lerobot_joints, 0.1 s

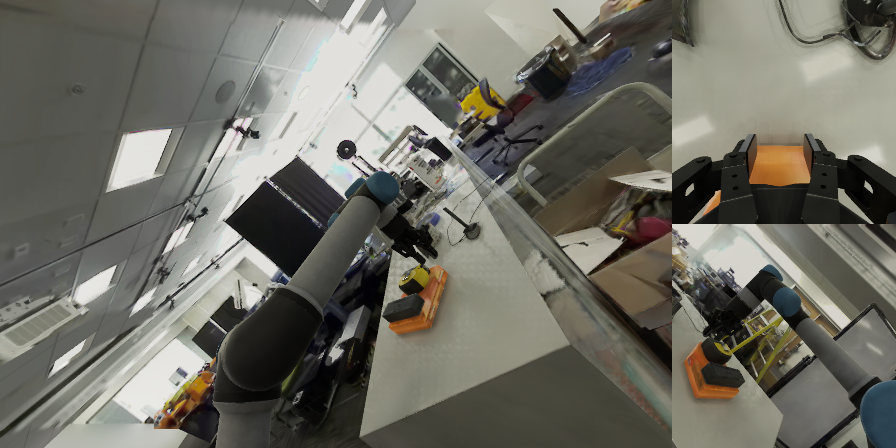R joints -176 -35 34 -86 -90 -2, 819 186 63, -5 0 -100, 10 -99 0, 42. Camera 295 -435 386, 54 84 -7, 52 -40 -75
{"j1.pos": -176.4, "j2.pos": -34.7, "j3.pos": 33.6, "j4.pos": -86.0, "j5.pos": -90.1, "j6.pos": -2.2, "grip.pos": 49}

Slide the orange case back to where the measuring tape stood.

{"j1.pos": -176.3, "j2.pos": -34.0, "j3.pos": 33.2, "j4.pos": -85.6, "j5.pos": -90.2, "j6.pos": -2.3, "grip.pos": 49}
